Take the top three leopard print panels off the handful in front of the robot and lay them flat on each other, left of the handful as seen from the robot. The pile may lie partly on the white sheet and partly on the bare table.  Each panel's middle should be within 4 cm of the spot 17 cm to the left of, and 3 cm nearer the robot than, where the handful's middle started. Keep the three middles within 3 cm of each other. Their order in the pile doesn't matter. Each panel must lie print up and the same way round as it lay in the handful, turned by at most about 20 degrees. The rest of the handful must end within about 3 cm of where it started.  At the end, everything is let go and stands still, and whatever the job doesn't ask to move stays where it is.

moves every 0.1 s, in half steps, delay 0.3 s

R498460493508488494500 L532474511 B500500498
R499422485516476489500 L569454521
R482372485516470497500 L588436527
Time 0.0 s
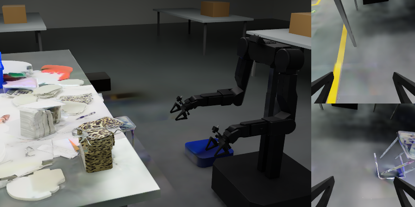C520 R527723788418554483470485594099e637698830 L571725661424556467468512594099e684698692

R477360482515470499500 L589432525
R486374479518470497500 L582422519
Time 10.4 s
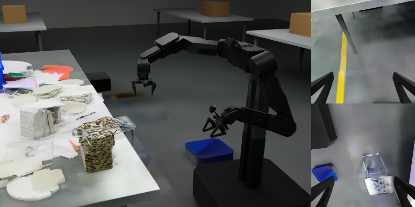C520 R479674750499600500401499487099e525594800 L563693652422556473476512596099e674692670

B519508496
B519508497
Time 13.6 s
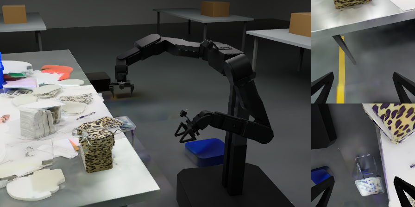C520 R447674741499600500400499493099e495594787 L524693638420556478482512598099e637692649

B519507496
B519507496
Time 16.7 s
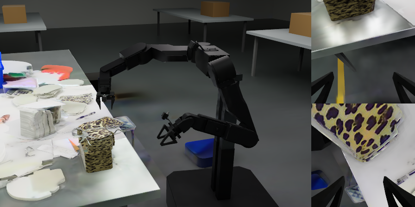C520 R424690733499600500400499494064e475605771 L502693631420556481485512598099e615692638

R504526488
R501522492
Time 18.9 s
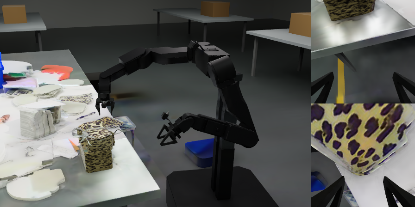C520 R423699732498600500400498493064e474612766 L502693631420556481485512598099e615692638

R500508502
R499506504
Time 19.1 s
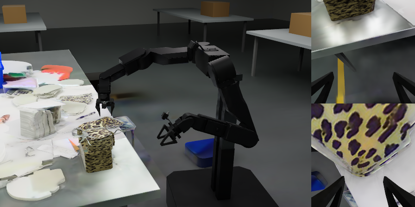C520 R423701732500600500400500492064e474613765 L502693631420556481485512598099e615692638

hold
hold
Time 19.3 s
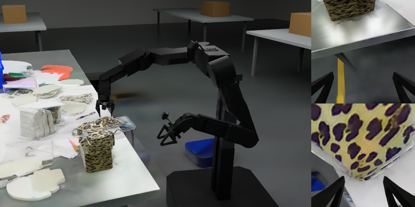C520 R423702732500600500400500492064e474613765 L502693631420556481485512598099e615692638

hold
hold
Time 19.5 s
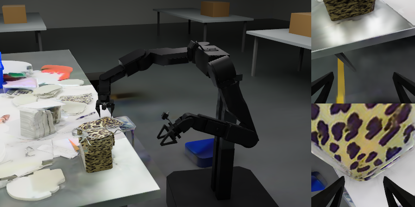C520 R423702732500600500400500492064e474613765 L502693631420556481485512598099e615692638

hold
hold
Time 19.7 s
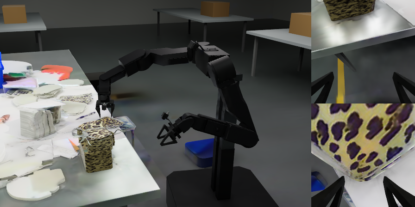C520 R423702732500600500400500492064e474614764 L502693631420556481485512598099e615692638

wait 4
B499507500
B498512500
B497516500
B495519500
B495520500
B494520500
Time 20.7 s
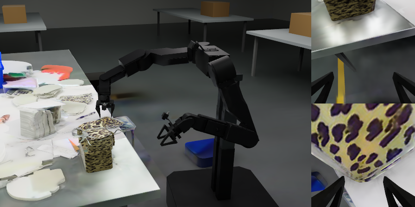C520 R423702730500600500400500492064e475614763 L503693630420556481485512598099e615692636

B494520500
B493520500
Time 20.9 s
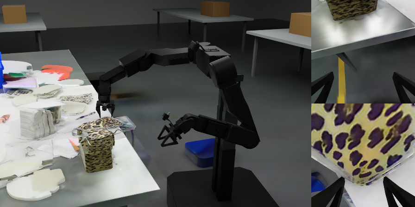C520 R424702729500600500400500492064e475614761 L503693628420556481485512598099e616692635

B493520500
B493520500
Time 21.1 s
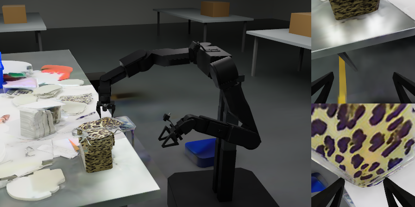C520 R425702726500600500400500492064e477614759 L504693625420556481485512598099e617692632

B493520500
B493520500
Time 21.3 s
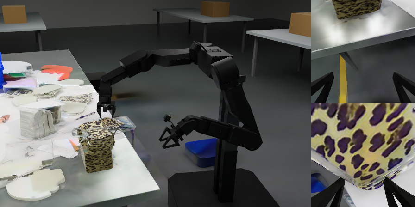C520 R426702724500600500400500492064e478614756 L505693623420556481485512598099e618692630

B493520500
B495515500
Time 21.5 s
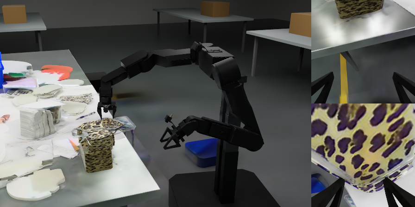C520 R427702722500600500400500492064e479614754 L506693621420556481485512598099e619692628

B496510500
B497505500
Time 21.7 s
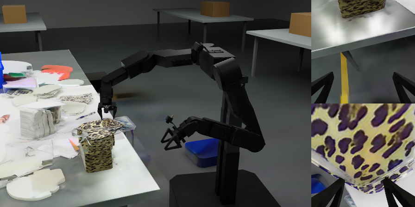C520 R428702719500600500400500492064e480614752 L507693618420556481485512598099e620692625

hold
hold
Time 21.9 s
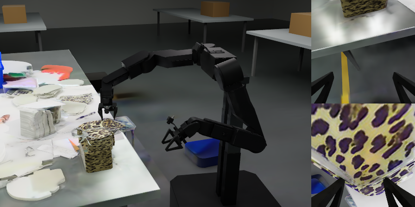C520 R429702718500600500400500492064e480614751 L508693617420556481485512598099e621692624

hold
B497506500
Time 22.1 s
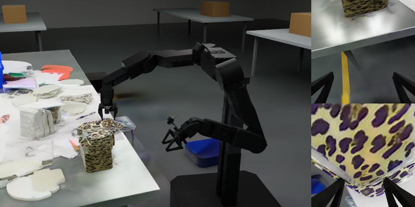C520 R429702717500600500400500492064e481614750 L508693616420556481485512598099e621692623

B495511500
B493516500
B492519500
B491520500
B491520500
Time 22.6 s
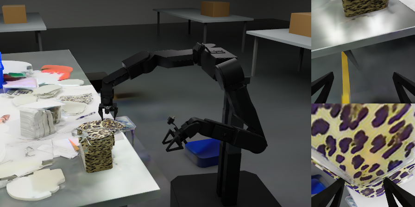C520 R430702716500600500400500492064e481614749 L509693615420556481485512598099e622692622

B491519500
B492519500
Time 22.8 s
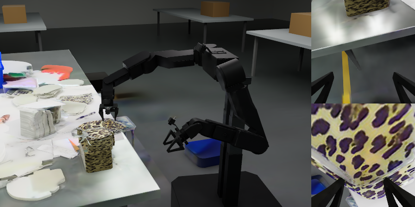C520 R431702714500600500400500492064e483614747 L510693613420556481485512598099e623692620

B492519500
B492519500
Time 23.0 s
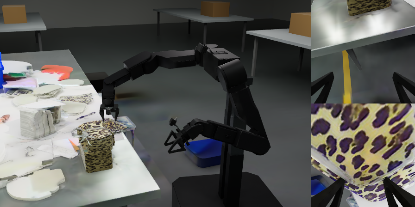C520 R432702712500600500400500492064e484613745 L511693611420556481485512598099e624692618

B491519500
B491519500
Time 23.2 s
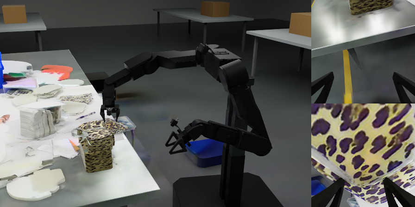C520 R433702710500600500400500492064e485613742 L513693609420556481485512598099e625692616

B491519500
B491519500
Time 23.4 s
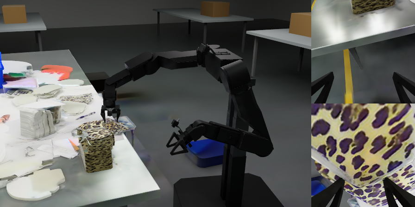C520 R434702708500600500400500492064e486613740 L514693607420556481485512598099e627692614

B491519500
B491519500
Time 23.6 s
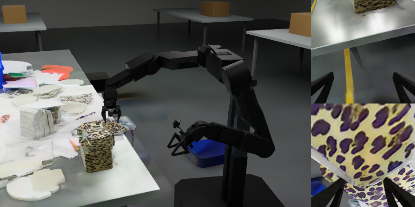C520 R436702706500600500400500492064e488613738 L515693605420556481485512598099e628692612

B492519500
B492519500
